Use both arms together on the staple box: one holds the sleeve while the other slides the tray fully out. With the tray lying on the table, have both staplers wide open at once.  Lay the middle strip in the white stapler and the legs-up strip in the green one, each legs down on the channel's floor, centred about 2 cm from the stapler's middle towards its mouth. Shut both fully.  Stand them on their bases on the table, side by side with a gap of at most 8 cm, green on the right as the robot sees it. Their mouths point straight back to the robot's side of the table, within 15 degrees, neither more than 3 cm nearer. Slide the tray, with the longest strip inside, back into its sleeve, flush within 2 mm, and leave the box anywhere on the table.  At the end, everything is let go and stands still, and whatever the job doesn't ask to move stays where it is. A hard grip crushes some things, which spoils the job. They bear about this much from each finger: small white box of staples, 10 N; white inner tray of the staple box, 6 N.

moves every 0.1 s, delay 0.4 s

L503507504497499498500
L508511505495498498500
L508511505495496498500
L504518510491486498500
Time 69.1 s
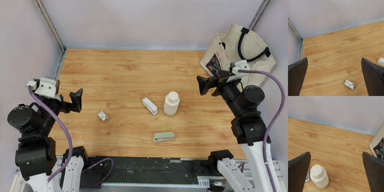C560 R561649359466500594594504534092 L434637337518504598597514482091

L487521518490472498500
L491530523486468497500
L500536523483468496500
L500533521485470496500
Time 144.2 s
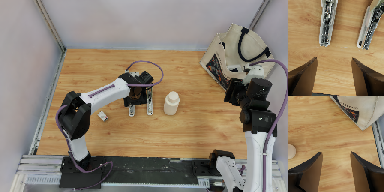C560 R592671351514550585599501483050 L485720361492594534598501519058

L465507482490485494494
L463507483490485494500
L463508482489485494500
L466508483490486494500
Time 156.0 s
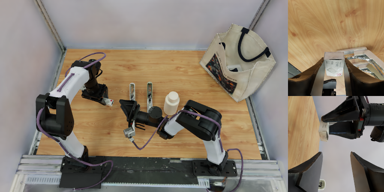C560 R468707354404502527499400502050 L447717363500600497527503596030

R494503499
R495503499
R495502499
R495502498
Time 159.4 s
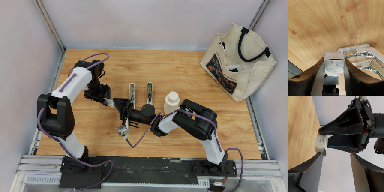C560 R461707356404503527497400502050 L451717362500600497531503595030

L510500496500504500500
L507500497
L504500499
L502500499
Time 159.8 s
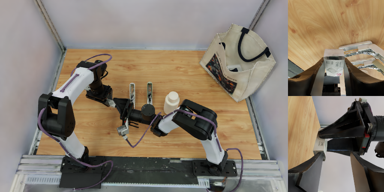C560 R461707356404503527497400502050 L453717361500600497535503594030

hold
hold
hold
hold
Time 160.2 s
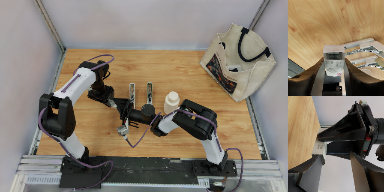C560 R461707356404503527497400502050 L455717360500600497537503593030

L496500502500498500500
L491500504500496500500
L486500506500494500500
L483500506500493500500
L481500507500492500500
L481500507500492500500
R500503501501507500500 L486500505500494500500
R500505502501515500500 L491500503500496500500
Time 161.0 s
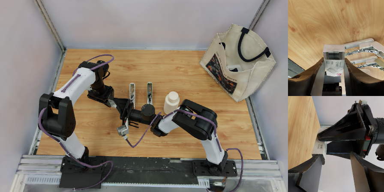C560 R461707356404503527497400502050 L453717361500600497534503594030

R500507503501523500500 L495500502
R500510503500527500500 L496500501
R502512507500530501500 L496500501
R504510513501532501500 L496500501
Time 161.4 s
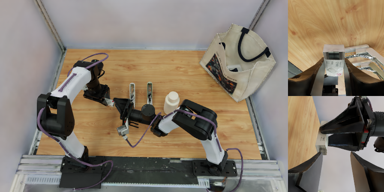C560 R461708356404504529497400502050 L449717362500600497529503596030

R504504515502533503500 L496500501
R504500515503533504500 L497500501
R500501514502531503500
R497503513502529503500
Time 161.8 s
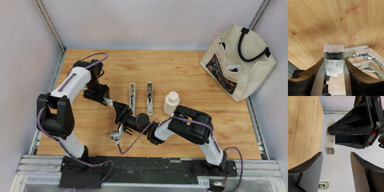C560 R460713354414507551493400503050 L449717363500600497529503596030

R493503513501522502500
R491503511500514500500
R491504509500508499500
R492503506500505499500
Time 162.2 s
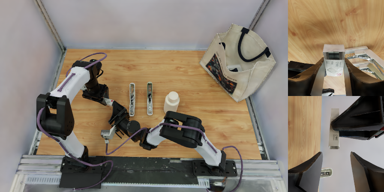C560 R459713357429504570496400502050 L448717363500600497528503596030

R490504504500503499500
R490506503
R487505503
R486504503
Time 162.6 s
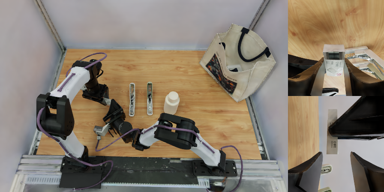C560 R457712360439502579498400501050 L448717363500600497528503596030

R486504503
R489504502
R492504501
R494504500
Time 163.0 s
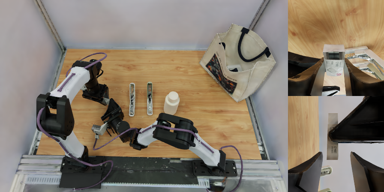C560 R455713361440503580498400501050 L448717363500600497528503596030

R494503500
R495503500
R497502499
R498500498
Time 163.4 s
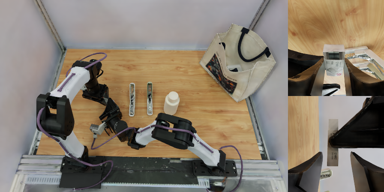C560 R453713361440503580497400501050 L448717363500600497528503596030

R499499499
hold
hold
hold
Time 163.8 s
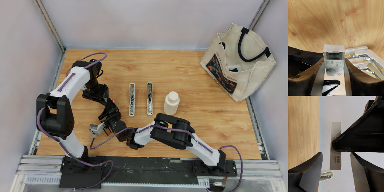C560 R452714361441503580496400501050 L448717363500600497528503596030

hold
R500500500500500501469
R500499500500500501469
R500499500500500501478
hold
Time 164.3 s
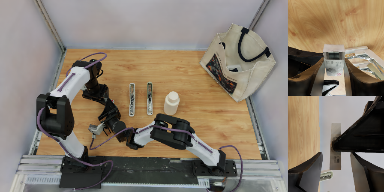C560 R452714361440503580497400501050 L448717363500600497528503596030

hold
hold
hold
R500499500500500500493
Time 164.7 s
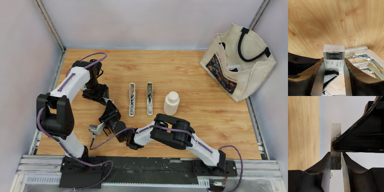C560 R452714361440503580497400501020 L448717363500600497528503596030

R500499500500500500493
R500499500500500500495
hold
hold
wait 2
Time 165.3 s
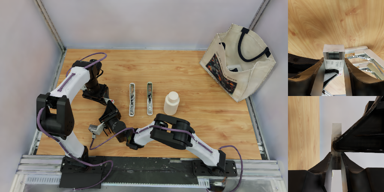C560 R452714361441503580496400501015 L448717363500600497528503596030

hold
hold
hold
L500500500500500500519
L500500500500500500519
L500500500500500500514
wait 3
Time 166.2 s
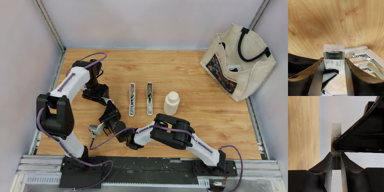C560 R452714361441503580496400501015 L448717363500600497528503596048

L498492500
L495484501
L488477503500499500500
L482476502499498500500
L471484501497496500500
L463492500496494500500
L461499500496494500500
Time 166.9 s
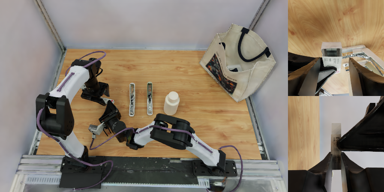C560 R452714361441503580496400501015 L447713365501600499526501596049

R500499501496501497500 L460501502496494500500
R500499501491502494500 L461499505498495500500
R500498501488502492500 L464498506498495500500
R500492502484504491500 L477499502
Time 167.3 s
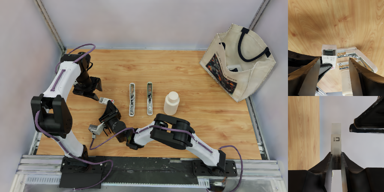C560 R452714361441503580496400501015 L436709368501600499518501598049

R501490502481505490500 L491499498
R502495501478506488500 L501500495498503500500
R506503500476506485500 L502499495
R510511498474507484500 L503499496
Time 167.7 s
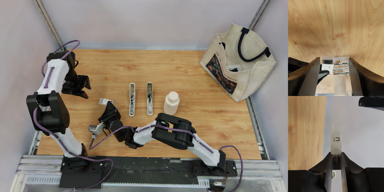C560 R451716361441513580489401508015 L425709371501600499510501600049

R514517497472507485500 L503499496
R516519494471508488500 L502499497
R518521492470509490500 L502499498
R519524491470510493500
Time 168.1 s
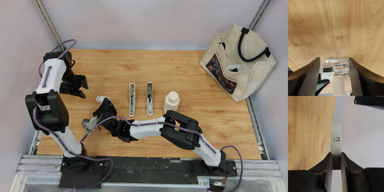C560 R448710362447533578482406528015 L423709370501600498509502600049

R520530492469511494500
R522539492469512495500
R522546490469512496500
R522546488469513497500
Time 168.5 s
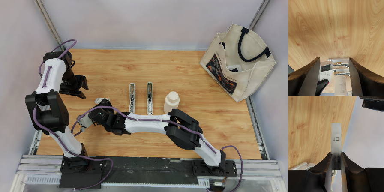C560 R447709360452551571479414547015 L423709370501600497510503599049

R520542487470513499500
R516536487470514501500
R516533487471514502500
R516533487471514503500
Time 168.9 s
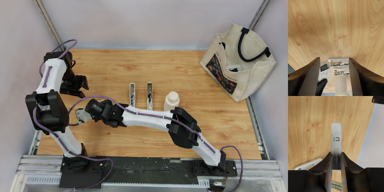C560 R450712358457569558486431571015 L423709370501600497511503599049

R516533486471514503500
R515533486471514503500
R513531487471514504500
R511531488471513504500
